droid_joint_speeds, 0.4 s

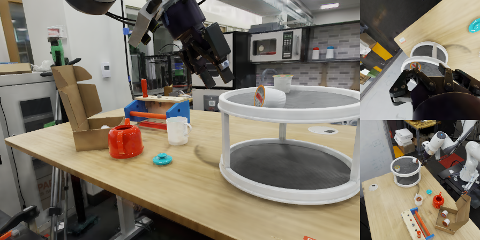R joints -12 -17 -13 -149 -43 149 40, 434 -244 231, 20 -42 -89, 56 79 -24, 69. Camera -15 -446 288, 80 54 -26, 54 -84 -6

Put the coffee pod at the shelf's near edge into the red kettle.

[-0.20, 0.11, 0.02, 0.09, -0.33, 0.15, 0.55, 0.22]
